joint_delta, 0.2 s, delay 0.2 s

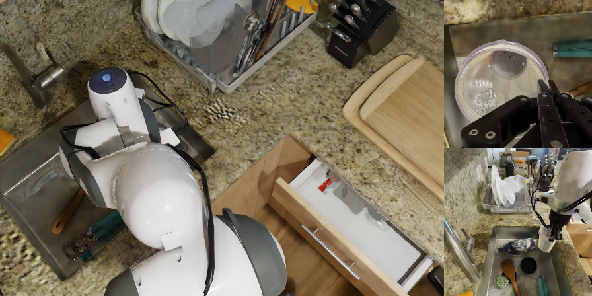R joints 23 1 13 -132 1 134 -15, 413 305 276, -1 2 -100, -75 66 2, 6. Camera -13 4 1319, 43 9 -90, 19 -98 0

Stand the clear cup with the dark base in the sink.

R503570496476462592529494
